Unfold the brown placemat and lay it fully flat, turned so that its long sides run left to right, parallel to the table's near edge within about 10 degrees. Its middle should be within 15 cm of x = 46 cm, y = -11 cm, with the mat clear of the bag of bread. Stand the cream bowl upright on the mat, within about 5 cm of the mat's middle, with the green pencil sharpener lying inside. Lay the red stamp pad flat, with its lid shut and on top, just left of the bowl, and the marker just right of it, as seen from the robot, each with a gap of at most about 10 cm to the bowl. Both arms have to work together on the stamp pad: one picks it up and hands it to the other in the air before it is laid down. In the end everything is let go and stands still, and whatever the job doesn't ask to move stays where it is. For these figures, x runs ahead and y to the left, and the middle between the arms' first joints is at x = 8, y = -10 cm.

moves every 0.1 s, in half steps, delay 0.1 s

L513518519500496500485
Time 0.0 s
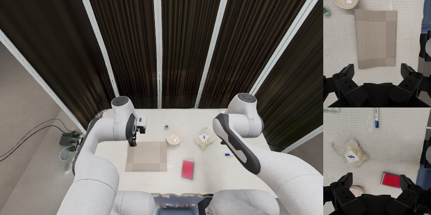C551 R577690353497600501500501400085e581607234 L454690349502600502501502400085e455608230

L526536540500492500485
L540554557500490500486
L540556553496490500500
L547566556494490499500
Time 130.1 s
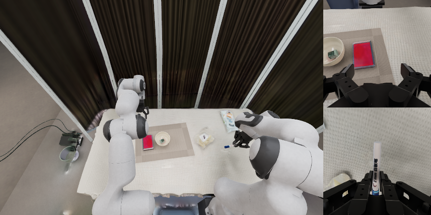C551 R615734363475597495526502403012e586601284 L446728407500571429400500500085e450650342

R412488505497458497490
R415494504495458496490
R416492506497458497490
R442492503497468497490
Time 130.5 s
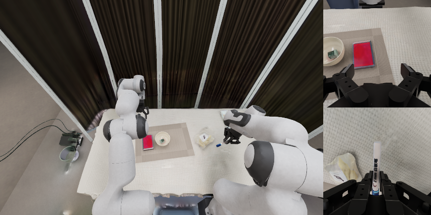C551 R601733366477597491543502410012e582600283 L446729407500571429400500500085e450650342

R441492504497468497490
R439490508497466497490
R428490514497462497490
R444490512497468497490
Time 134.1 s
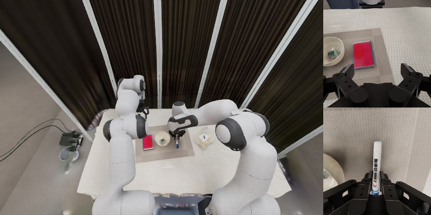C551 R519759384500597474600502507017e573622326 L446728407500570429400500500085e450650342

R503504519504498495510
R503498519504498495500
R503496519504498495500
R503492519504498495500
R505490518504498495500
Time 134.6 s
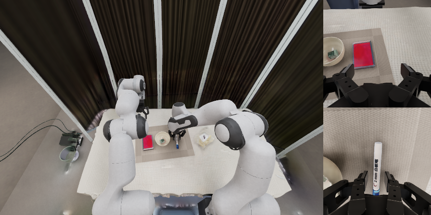C551 R519760385500597475600502507032e573623327 L446728407500570429400500500085e450650342

R507462514
R513436510
R522398521500500496540
R528364530500500496540
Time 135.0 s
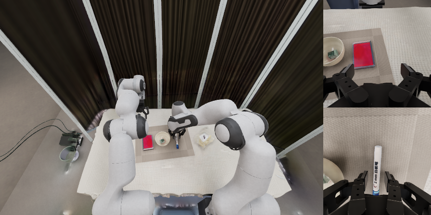C551 R519758387501597476600501508032e573622326 L446728407500570429400500500085e450650342

R536338542499500497540
R540328548500498500539
R539330550499498502527
R537336549499498502514
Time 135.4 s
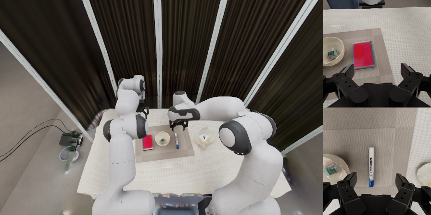C551 R523738394503597477600499507077e574617320 L446728407500570429400500500085e450650342

R526384529
R515430511
R506470496494498504500
R502490486494498504500
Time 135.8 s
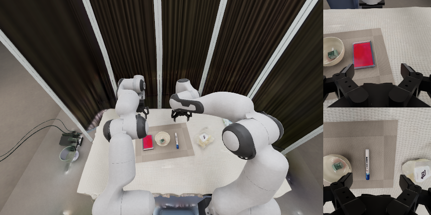C551 R527722401503598478600498507085e575613315 L446728407500570429400500500085e450650342

R502494486494498504500
R504494491
R504494495
R503496497
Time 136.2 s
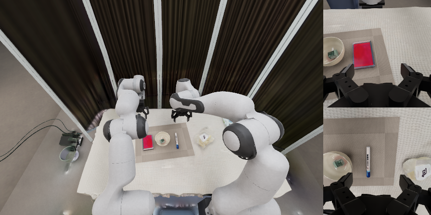C551 R527721399502597476600500507085e575613315 L446728407500570429400500500085e450650342

R503496499
hold
hold
hold
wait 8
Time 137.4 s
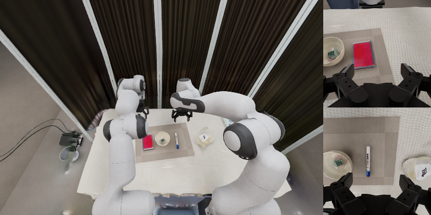C551 R527721399501597476600500508085e576613315 L446728407500570429400500500085e450650342

hold
hold
hold
hold
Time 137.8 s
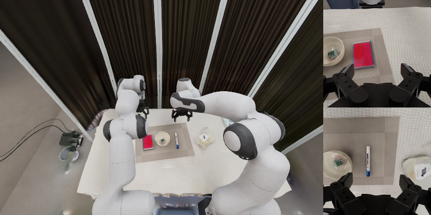C551 R527720399501597476600500508085e576613315 L446728407500570429400500500085e450650342

done
